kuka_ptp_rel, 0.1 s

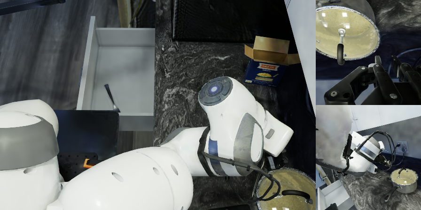R joints -70 43 73 -129 -104 147 77, 628 48 177, 58 -2 -81, 3 100 0, 24. Camera 320 -312 981, 0 54 -84, 100 -1 0

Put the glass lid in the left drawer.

PTP_REL {A1 -1.13, A2 -0.15, A3 0.08, A4 0.07, A5 0.02, A6 -0.32, A7 0.40}
GRIP(45.4)
